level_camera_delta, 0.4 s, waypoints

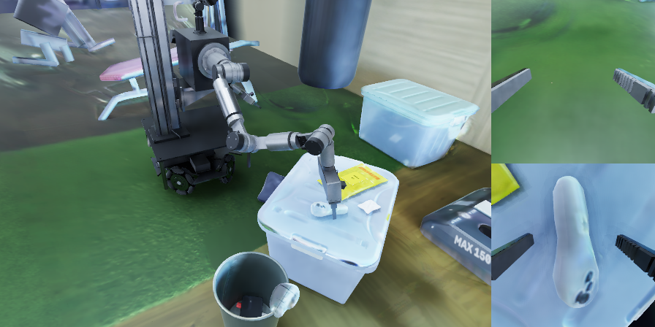R 308 729 791, 21 98 0, -2 0 -100, 92. L 85 887 2077, 68 66 32, 41 3 -91, 92. Base. Camera 1104, 0 56 83, 100 0 0

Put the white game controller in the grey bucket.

R499515501500500500459 L500500500 B500500500
